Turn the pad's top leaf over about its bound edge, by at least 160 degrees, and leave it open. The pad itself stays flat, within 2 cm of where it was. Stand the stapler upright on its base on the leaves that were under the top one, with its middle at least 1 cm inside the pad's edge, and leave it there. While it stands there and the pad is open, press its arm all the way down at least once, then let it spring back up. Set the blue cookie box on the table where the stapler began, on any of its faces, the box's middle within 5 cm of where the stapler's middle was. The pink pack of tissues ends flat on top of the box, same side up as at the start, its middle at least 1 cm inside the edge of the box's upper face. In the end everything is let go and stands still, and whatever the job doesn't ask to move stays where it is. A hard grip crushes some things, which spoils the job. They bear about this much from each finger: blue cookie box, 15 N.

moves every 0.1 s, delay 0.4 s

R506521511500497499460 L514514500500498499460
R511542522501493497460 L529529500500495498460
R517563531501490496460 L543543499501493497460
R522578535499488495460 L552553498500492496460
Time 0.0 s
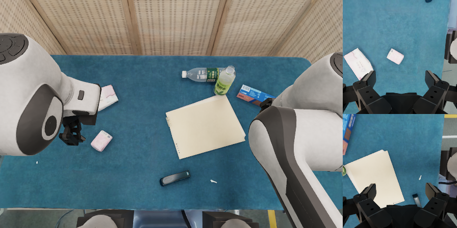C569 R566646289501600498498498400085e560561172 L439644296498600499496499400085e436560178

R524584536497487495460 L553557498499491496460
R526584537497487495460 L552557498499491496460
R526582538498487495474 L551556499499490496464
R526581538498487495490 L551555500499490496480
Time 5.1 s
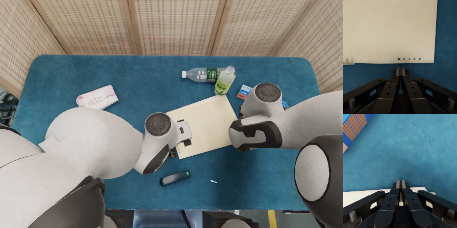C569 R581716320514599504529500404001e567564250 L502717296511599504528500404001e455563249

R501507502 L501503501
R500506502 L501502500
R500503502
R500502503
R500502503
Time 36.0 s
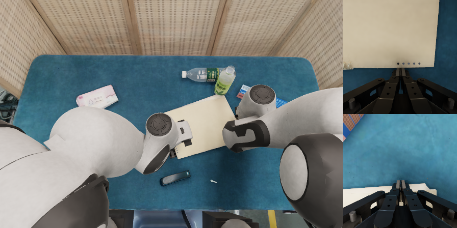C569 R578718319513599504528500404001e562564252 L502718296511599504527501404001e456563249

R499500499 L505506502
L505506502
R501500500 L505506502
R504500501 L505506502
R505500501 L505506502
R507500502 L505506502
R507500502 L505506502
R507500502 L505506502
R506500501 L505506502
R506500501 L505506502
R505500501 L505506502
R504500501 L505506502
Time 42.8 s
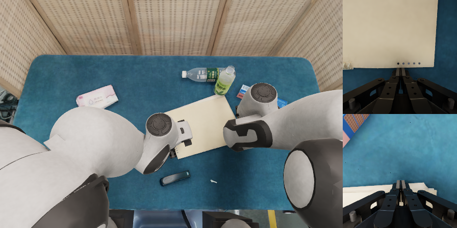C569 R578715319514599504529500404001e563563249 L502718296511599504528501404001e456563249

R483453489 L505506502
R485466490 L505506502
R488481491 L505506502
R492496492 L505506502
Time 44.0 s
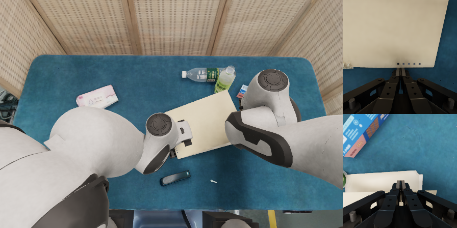C569 R574693318514599505528501404001e563554227 L502718296511599504528501404001e456563249

R495508496 L505506502
R495508496 L505506502
R489491494 L505506502
R483475492 L505506502
R475460490 L505506502
R467448489 L505506502
R462445488 L505506502
R459447487 L505506502
R457453486 L505506502
R456459485499500503499 L505506502
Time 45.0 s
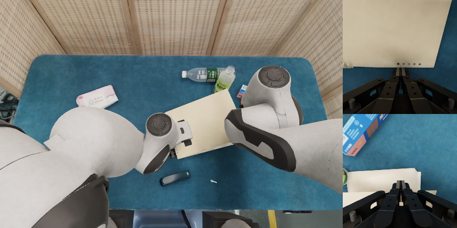C569 R572687316514599504528499404001e564553222 L502718296511599504528501404001e456563249

R456468485497501506499 L505506502
R456475485496501510499 L505506502
R463485487495501512499 L505506502
R476489495496501511499 L505506502
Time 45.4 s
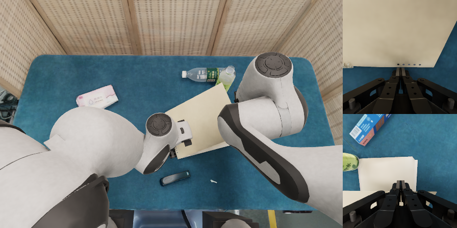C569 R561670313513599505530501405001e564552206 L502718296511599504527501404001e456563249

R489490501497500510499 L505506502
R498490506498500508499 L505506502
R501491508499499508499 L505506502
R502492508499499508499 L505506502
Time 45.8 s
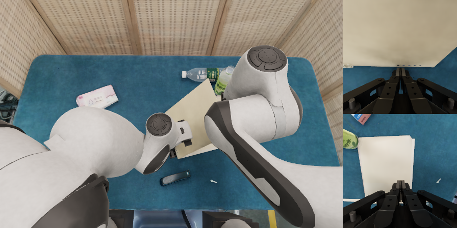C569 R546663307504600501529500404001e565553199 L502718296511599504527501404001e456563249

R500493507499499508499 L505506502
R500494507499499508499 L505506502
R499495507499499508499 L505506502
R501496508500499506499 L505506502
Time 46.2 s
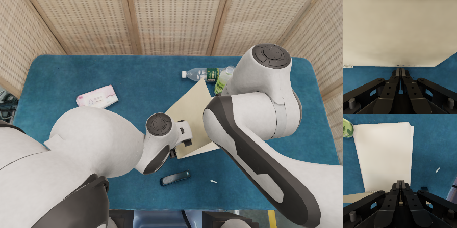C569 R541662305495600497528499404001e566553198 L502718296511599504527501404001e456563249

R504496508500499504499 L505506502
R505497509 L505506502
R506497509 L505506502
R507497509 L505506502
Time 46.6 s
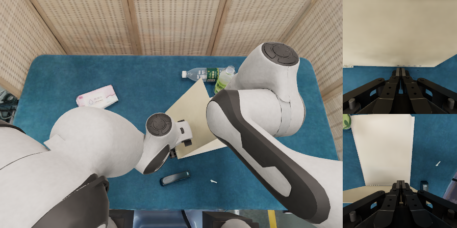C569 R539661304488599495528499404001e567553199 L502718296511599504527501404001e456563249

R507497509 L505506502
R508497509 L505506502
R506498508 L505506502
R504499506 L505506502
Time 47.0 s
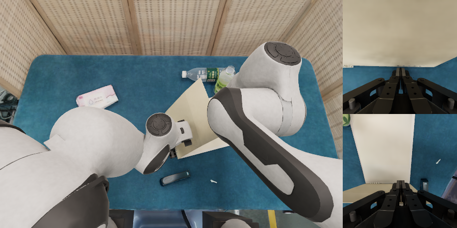C569 R538661304485599494529499404001e567553199 L502718296511599504527501404001e456563249

R502501504 L505506502
R501502502 L505506502
R500503502 L505506502
R500502501 L505506502
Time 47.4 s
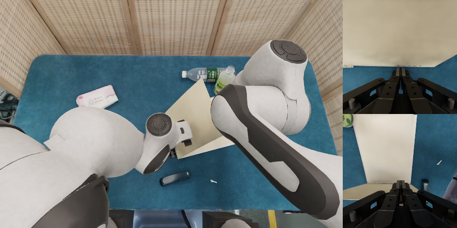C569 R540660306484599495529500404001e568553199 L502718296511599504527501404001e456563249

L505506502
L505506502
L505506502
L505506502
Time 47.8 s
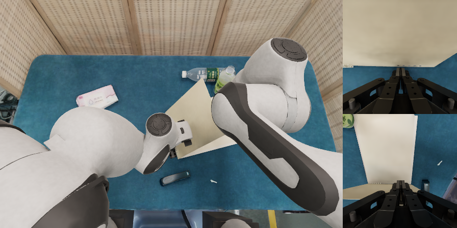C569 R540660306484599495529500404001e568553200 L502718296511599504527501404001e456563249

L505506502
L495497498499500500540
L484487495499500500540
L474475493499500500540
L465464489499500500540
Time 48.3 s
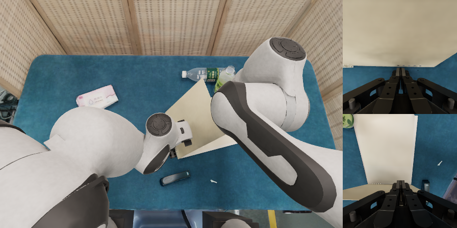C569 R540661307485599495529499404001e567553201 L502718296511599504527501404001e456563249

L457447490500500501540
L453433490501501502540
L445432492501496503535
L439436493501492504523
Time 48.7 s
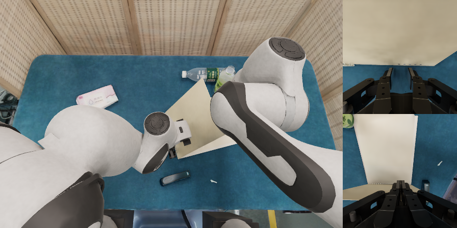C569 R540661307485599495529499404001e567553201 L501717297512599503528499404032e454562248

L428453494500484505510
L419470496499478505500
L413485497498472505500
L411494497496468505500
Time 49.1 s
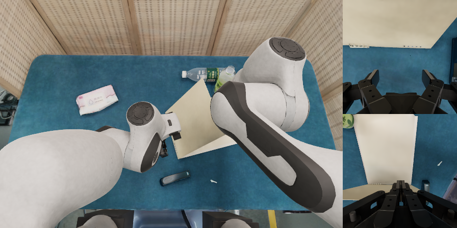C569 R540661307485599495529499404001e567553201 L491702298513599501531497405079e448555232

L412498497496467505500
L413498498495467506500
L418498498496470505500
L423498497496473505500
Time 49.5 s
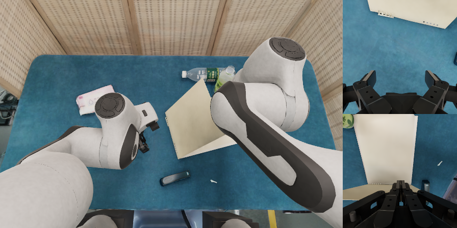C569 R540661307485599495529499404001e567553201 L473693300508600504547499412084e446553216

L436502497497482503500
L447506497497489502500
L468506496497495501500
L485505497498498500500
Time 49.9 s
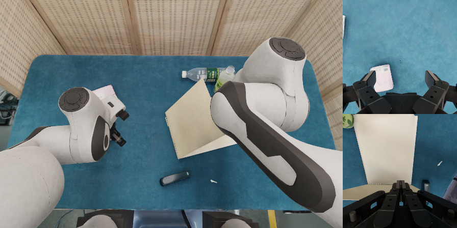C569 R540661307485599495529499404001e567553201 L447694302503600502573499432084e444552216

L496504498
L499502498
L499501497
L498500497
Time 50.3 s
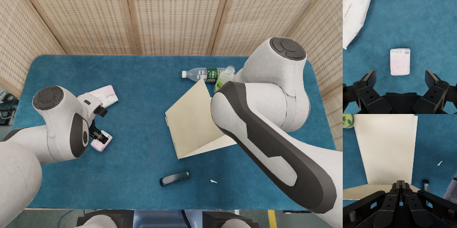C569 R540660307485599495529500404001e567553200 L429694303500600501583501444084e442552218

L498500497
L498500497
L499500497
L499500497
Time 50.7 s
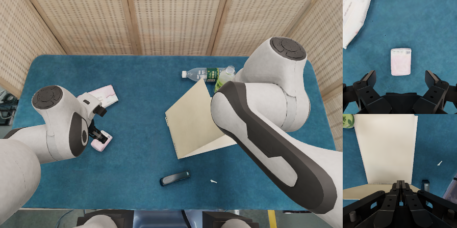C569 R540660307485599495529500404001e567553200 L429695303500600500583500445084e441552219

L499500497
L499500497
L500500497
L500500497
L501500498
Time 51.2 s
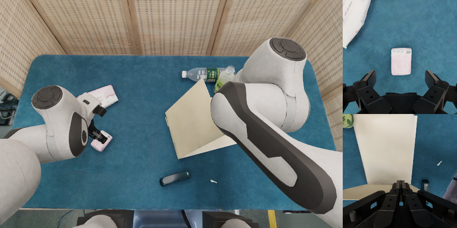C569 R540660306485599495529499404001e567553200 L428695303500600500583500445084e441552220

hold
L501515498
L500531498
L500544498
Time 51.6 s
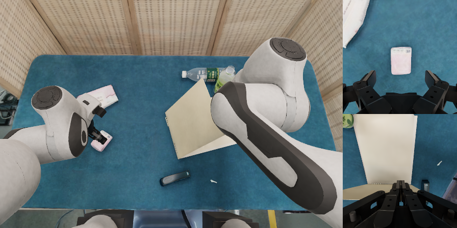C569 R540660306485599495529499404001e567553200 L428695302500600500583500444084e441552220

L501554499
L503553501
L505549504500498498500
L504539506500497498500
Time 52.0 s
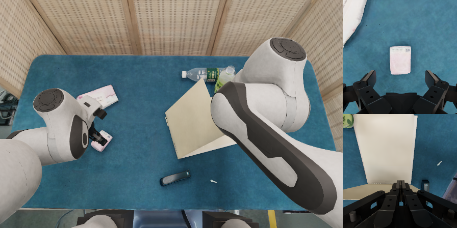C569 R540660306485599495529499404001e567553200 L428698301499600500582501443084e440553222

L502529508500497498500
L502518510501497499500
L503510511501497499500
L503504510502497500500
